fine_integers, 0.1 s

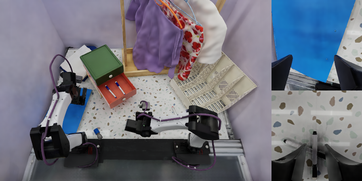R 146 -35 34, 69 0 -72, 1 -100 1, 39. L 236 380 109, 36 28 -89, 0 -96 -30, 86. Camera -167 11 968, 49 0 -87, 0 -100 0
14560,-3478,3407,29065,191,11727,3932,23620,37983,10926,-27958,812,-5255,8595

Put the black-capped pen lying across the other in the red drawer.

14614,-3117,3139,29185,312,11583,3998,23616,37970,10909,-27978,816,-5237,8678
